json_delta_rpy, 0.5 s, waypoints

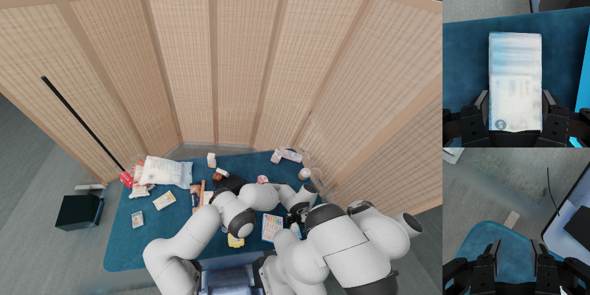R 92 -627 181, 0 7 -100, -58 81 6, 30. L 223 -416 31, -28 2 -96, 4 100 1, 51. Camera -69 52 1166, 63 -3 -77, -4 -100 0

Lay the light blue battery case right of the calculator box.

{"right": {"position": {"x": 0.0, "y": 0.1, "z": 0.3}, "grip": 0.35}, "left": {"position": {"x": -0.1, "y": -0.9, "z": -7.4}, "rotation": {"roll": -0.4, "pitch": -0.1, "yaw": 0.1}, "grip": 0.13}}
